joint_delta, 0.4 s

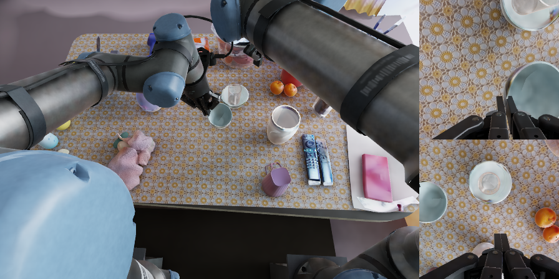R joints -61 -104 -89 -77 90 -22, 576 -110 237, -1 1 -100, 77 -64 -1, 1. L joints -96 -103 -112 -57 78 7, 485 38 109, -5 -21 -98, -23 -95 21, 5. Camera 79 -8 753, 43 5 -90, 4 -100 -3

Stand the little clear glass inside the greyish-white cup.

R504417510569513504523 L555513490486502556495
